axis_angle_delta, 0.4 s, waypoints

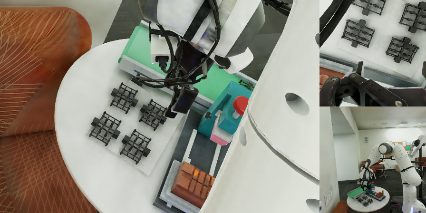R 462 -257 113, -2 -2 -100, 95 -33 -2, 88. Camera 0 197 702, 52 -50 -69, -30 -86 40

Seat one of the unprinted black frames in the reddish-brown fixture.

position: -4.1 4.4 -4.4; rotation: 0.04 -0.08 -1.00 15.2
